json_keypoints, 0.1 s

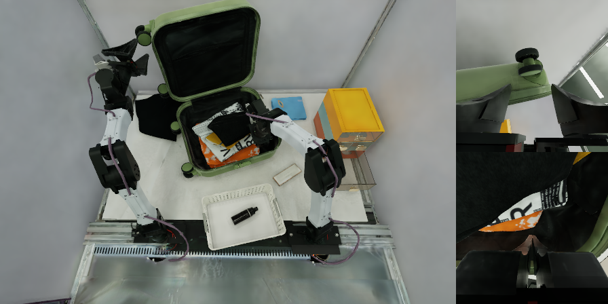R 367 -99 98, 34 12 -93, 34 -94 0, 0. L 566 350 434, 94 -17 29, -29 7 96, 78. Camera -161 2 956, 49 3 -87, 1 -100 -3
{"right": {"points": [326.8, -113.3, 210.2, 364.0, -89.2, 98.3, 370.8, -108.0, 98.2]}, "left": {"points": [453.5, 370.6, 398.9, 552.2, 353.4, 481.3, 580.3, 346.1, 387.3]}}

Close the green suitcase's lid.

{"right": {"points": [318.4, -137.1, 266.8, 364.7, -105.4, 159.4, 374.2, -137.2, 159.2]}, "left": {"points": [453.4, 370.6, 399.1, 552.0, 353.4, 481.9, 580.4, 346.0, 387.1]}}
